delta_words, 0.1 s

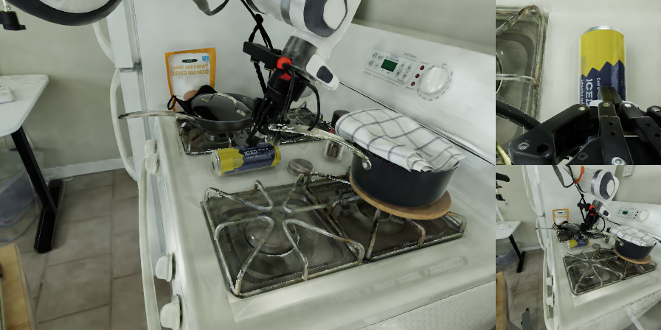R 26 294 561, -47 85 -24, -38 5 92, 3. Camera 366, 3 54 84, 100 -5 0

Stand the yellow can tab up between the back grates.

R down 3 away 1 open 41
